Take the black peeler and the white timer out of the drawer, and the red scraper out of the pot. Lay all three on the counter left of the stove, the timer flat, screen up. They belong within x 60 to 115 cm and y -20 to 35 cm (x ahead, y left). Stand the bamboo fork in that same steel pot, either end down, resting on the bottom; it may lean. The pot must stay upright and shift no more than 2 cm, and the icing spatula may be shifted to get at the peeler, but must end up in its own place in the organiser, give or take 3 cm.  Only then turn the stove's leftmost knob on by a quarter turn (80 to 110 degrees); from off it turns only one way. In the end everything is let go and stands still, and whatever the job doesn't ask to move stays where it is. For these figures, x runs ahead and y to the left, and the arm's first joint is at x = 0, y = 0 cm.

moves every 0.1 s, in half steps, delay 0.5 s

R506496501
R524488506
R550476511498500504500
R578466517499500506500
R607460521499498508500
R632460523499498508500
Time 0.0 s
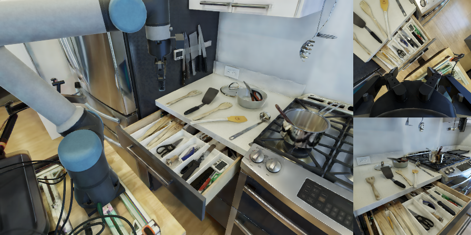C535 R485578408500600499505499400085

R653466524498498510500
R671476523497500512500
R685492521499500513500
R696510517499498513500
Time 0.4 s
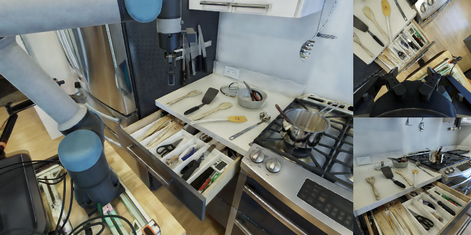C535 R495573411498600499505499400085

R698530511499498513500
R699550505498498514500
R691570499499500513500
R681586492501498513500
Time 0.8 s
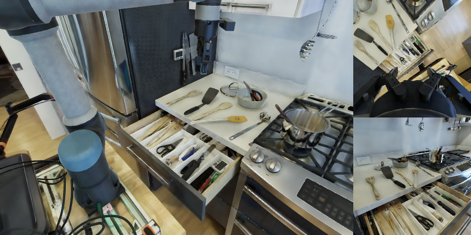C535 R524566415493600498506498400085

R661596486501498513500
R643602482501498513500
R623604480500500511500
R599598478500500509500
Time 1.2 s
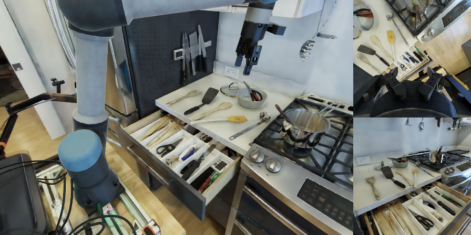C535 R561572417485599497507498400085

R574586480501500507500
R553568484501500507500
R531546490
R511524494
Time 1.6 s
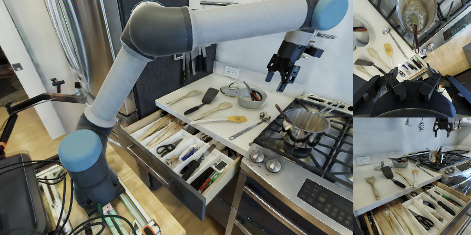C535 R591588415478598497508499400085

R501510498
R498506499
R498506499
R498506499
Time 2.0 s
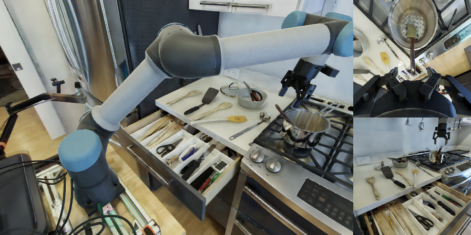C535 R605602412475597498508500400085

R498504499
R498504499
hold
hold
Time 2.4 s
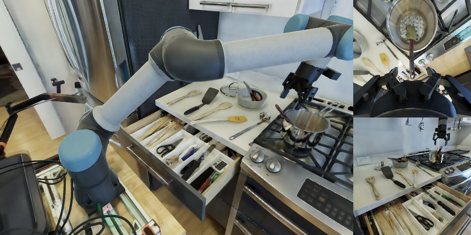C535 R606603412475597498507500400085

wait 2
R497512501500500500460
R495524502500498500460
R492530503500498500460
R492526503500498500469
R491524505501500498482
R491524505501498498494
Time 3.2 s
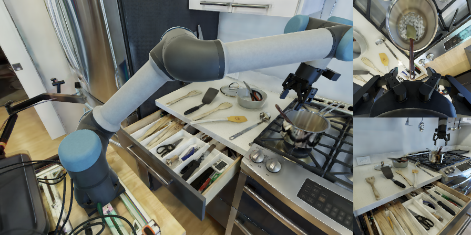C535 R605604412474596498508500400083

R491518505
R496504505499498497464
R498492504499500497464
R501488503499500497467
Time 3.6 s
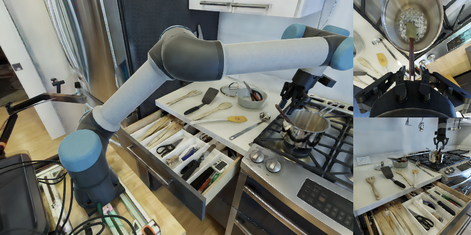C535 R604610412473596498508500400039

R499490502501500498482
R501490503501500498483
R499490502501500498483
R497480501499500493483
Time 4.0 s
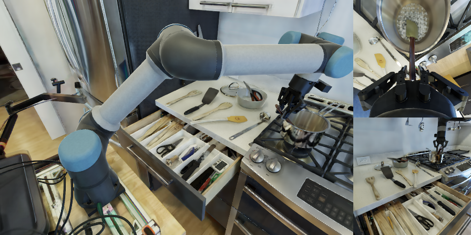C535 R603615412473596498509500400026

R496474500501500487490
R493466501502500481490
R494472499503500484490
R494470499502500477490
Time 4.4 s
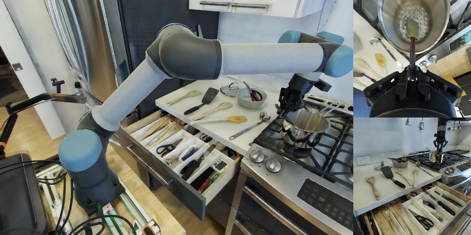C535 R603614412474596498509500400017

R496470500503500469490
R496474500501500472490
R498474499503500473490
R498472499502500470490
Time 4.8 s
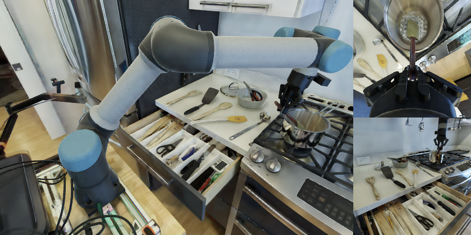C535 R602609412483599498509500400017

R496472500504500471490
R496472500501500472490
R496472500502500470490
R496472500501500472490
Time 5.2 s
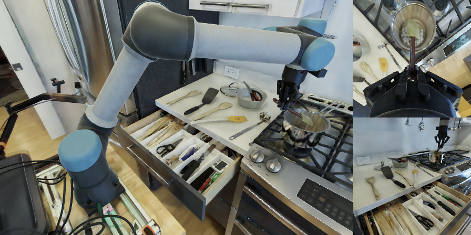C535 R602605412498600500509500400017

R497484501502500486490
R500494500
hold
hold
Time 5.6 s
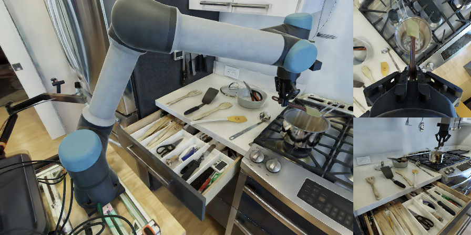C535 R601600412516599501509500400017

hold
R500504509501498498490
R499514537500494496490
R498532578501488492490
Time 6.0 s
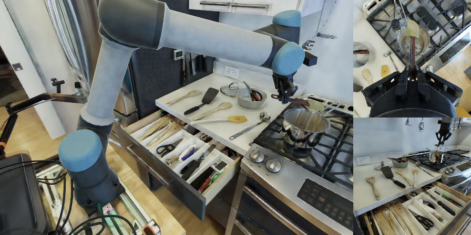C535 R601598412525597502509500400017

R491552619501482487490
R482570654503478484490
R465582683503474479490
R444592705505470478490
R419598718506466476490
R393598722508466477490
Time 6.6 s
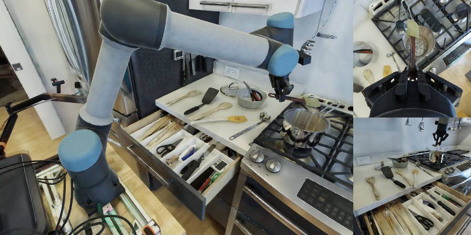C535 R600600421529596504514500401017

R371596718511466476490
R350592707512466477490
R335588690512466477490
R329580665513468481490
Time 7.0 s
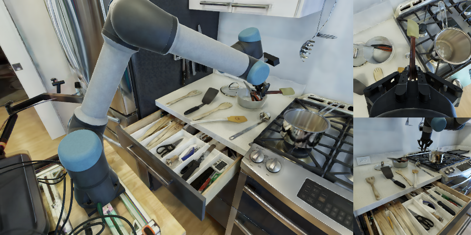C535 R593613455541590512530499405017

R330572637512470483490
R341562611512474488490
R363552584509478489490
R394540558508484492490
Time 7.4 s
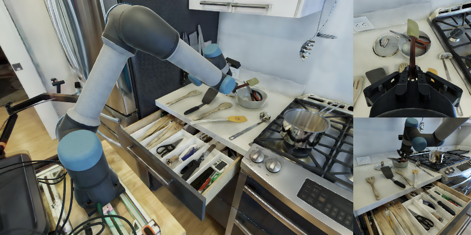C535 R569629495550581529551499414017

R433528532504490495490
R470518513
R490514502
R496512498
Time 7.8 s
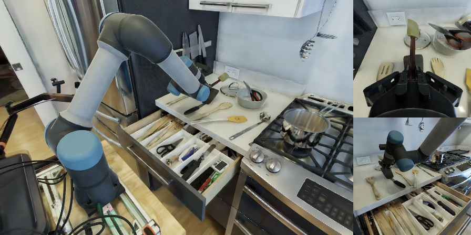C535 R540639520552572545566500424017

R496512498
R498508499
R498504499
hold
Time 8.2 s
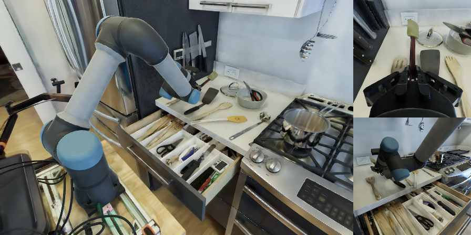C535 R529642526552569550570500428017

hold
hold
hold
R499512497492500508490
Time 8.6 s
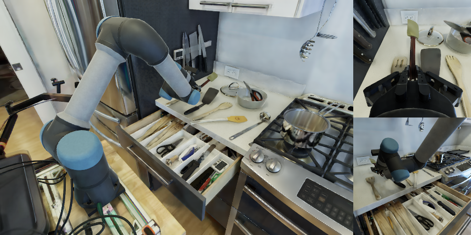C535 R528643526551570550570500429017

R497526497484498517490
R499524497481498518490
R501518498484498517490
R503516499481498518490
R503512499484498517490
R503510499485498515490
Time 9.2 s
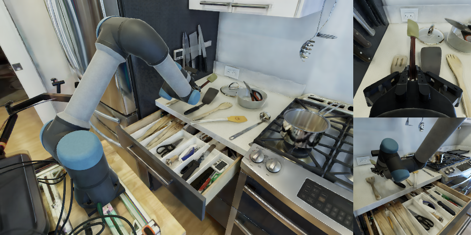C535 R527647525548575547570500429017

R503514499487498514490
R504514502491500509490
R504514500
R504506500
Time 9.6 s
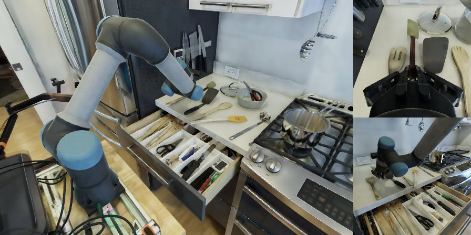C535 R527652524537585537571500430017

hold
hold
hold
R502500501500500500525
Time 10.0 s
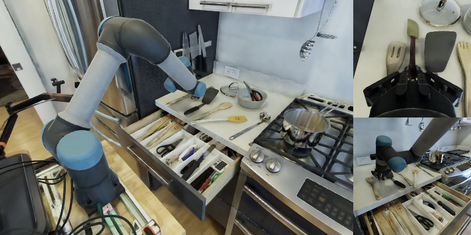C535 R527655524531589532572500430017

R500500500500500500525
R500500500500500500525
R500498500500500500516
hold
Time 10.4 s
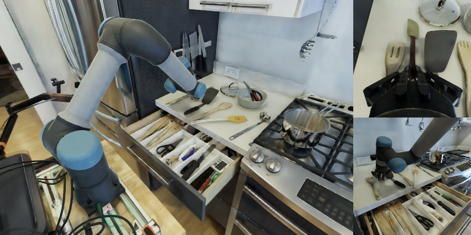C535 R527656524532589532571500430017

hold
R498486499500500500513
R497474497500500500513
R497466497500500500512
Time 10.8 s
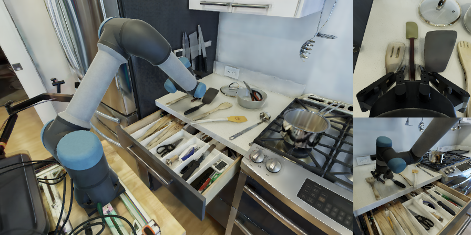C535 R527656524532589532571500430042

R495464496
R495464496
R495462496
R495462496
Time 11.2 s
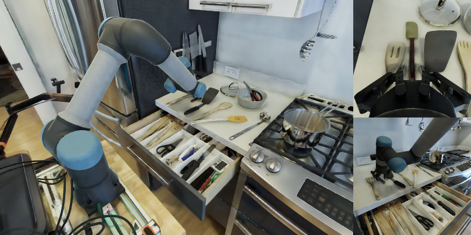C535 R527654524532589532571500430054

R493466495
R495478496
R496490498
R498496499
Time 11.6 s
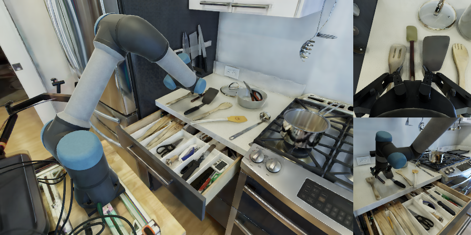C535 R526650523532589532571500430055

R498496499
R498496499
R498496499
R498496499
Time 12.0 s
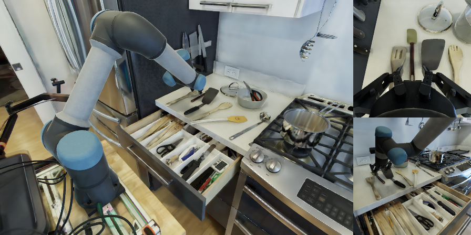C535 R526645523532589532571500430055

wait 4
R508504473497502501500
R528512403492510508500
R545522319485522515500
R543528270482528521500
R524528277485528520500
R507518341489520515500
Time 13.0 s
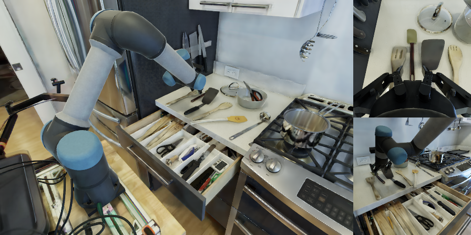C535 R526645522532589532571500430055

R503508425495510507500
R501500483
R503500499
hold
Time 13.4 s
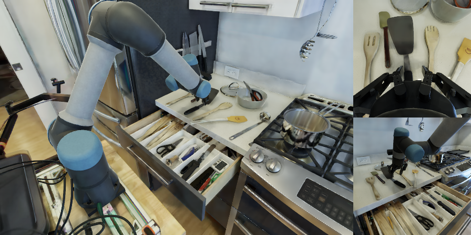C535 R532649491526594520562500421055

hold
hold
R506512501500498500493
R511522500500496500493
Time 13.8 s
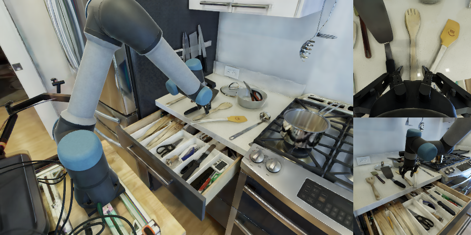C535 R532651476523596515556500417055

R511526500500498500494
R508524501
R507520505
R507520505
R505512504
R504508502
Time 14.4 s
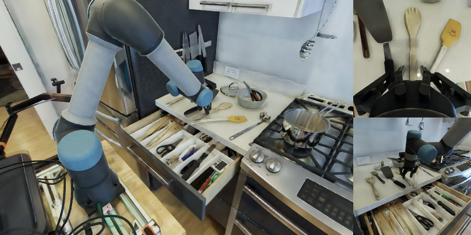C535 R533653476523596515557499418048

R504502502
R504502502
R502502501500500500460
R502502501500500500460
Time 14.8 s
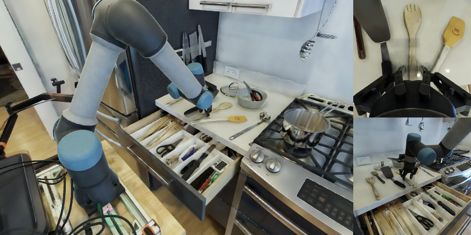C535 R534656476523596515557500418048

R502500501500500500460
R500500500500500500469
R500500500500500500477
R500500500500500500477
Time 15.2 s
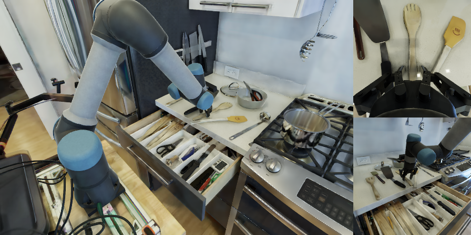C535 R534656476523596515557500418047

R500500500500500500477
hold
hold
hold
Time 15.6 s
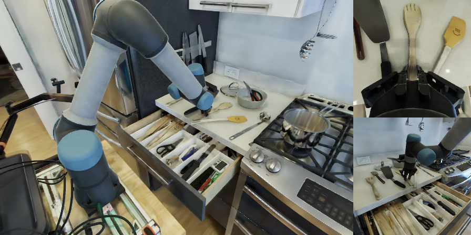C535 R534656477523596515557500418023

hold
R500488500504500495490
R500476500507500490490
R500470500509500489490
R502466501512500483490
R501464503517500477490
R501466503517500477490
R499466502517500477490
R499464502517500477490
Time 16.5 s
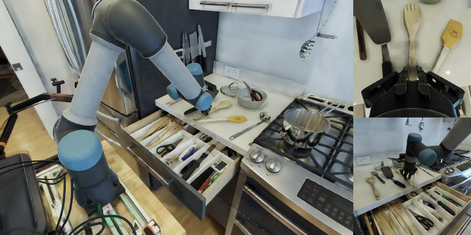C535 R534654477526595518557500418023

R500466500514500478490
R501466503514500478490
R499464502517500477490
R499468502517498477490
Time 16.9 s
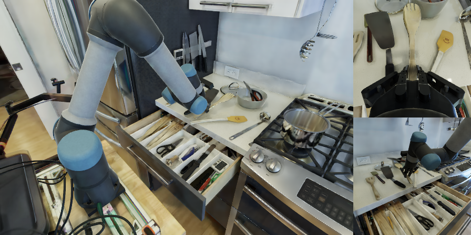C535 R535649477538589526557500418023

R498484499509498489490
R498496499
hold
hold
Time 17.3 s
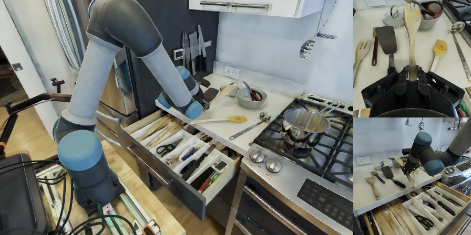C535 R535642477552578536557500418023

hold
hold
hold
hold
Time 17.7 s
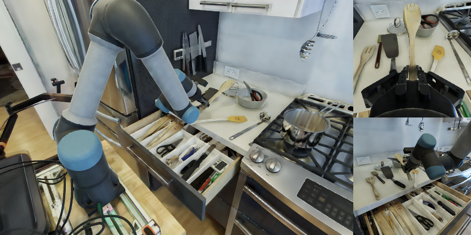C535 R535641477555574539558500418023

R503498499
R515498496497502501490
R533496489494504504490
R556492481493506506490
R573486473492508508490
R586480464489508510490
R595474454488510512490
R604468443487510514490
R606462433489512515490
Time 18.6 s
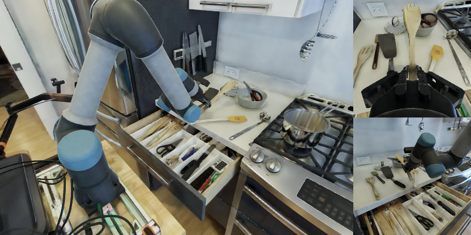C535 R539641476554576537556499417023

R607452421487512519490
R603446410487514519490
R598438401487512520490
R590432395489512519490
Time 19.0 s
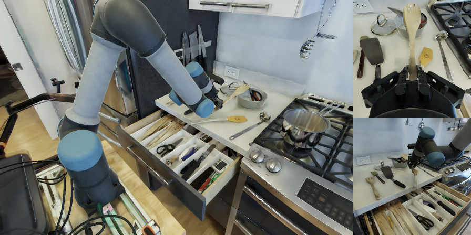C535 R554638468550582528552497414023

R580426389491512520490
R566424385493514521490
R554420384493512521490
R543418388495512522490
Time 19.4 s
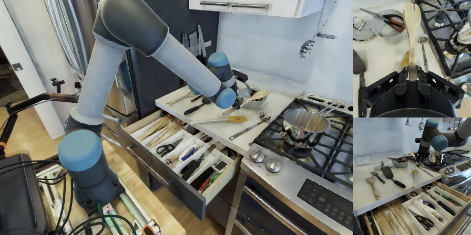C535 R575629451540590515544496410023

R532420394496510520490
R522424400496510518490
R513430412498508514490
R508436423499508513490
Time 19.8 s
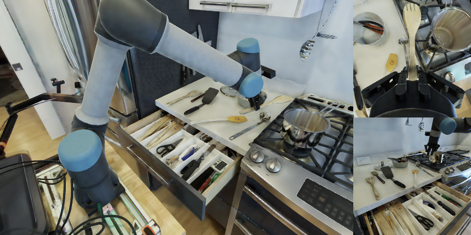C535 R586618433529595508538497408023

R503446438499506508490
R501458454499504506490
R501472472
R504484486
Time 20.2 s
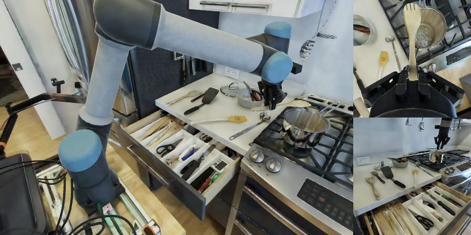C535 R591605413516599504532498405023

R504492495
R503492499
R503494499
R503494499
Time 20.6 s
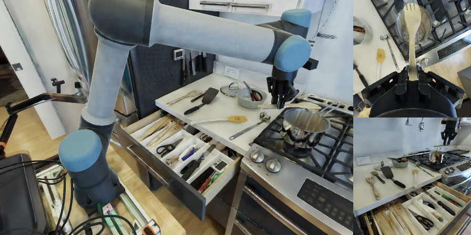C535 R591597403510599503528500404023

R504494500
R503496499
hold
hold
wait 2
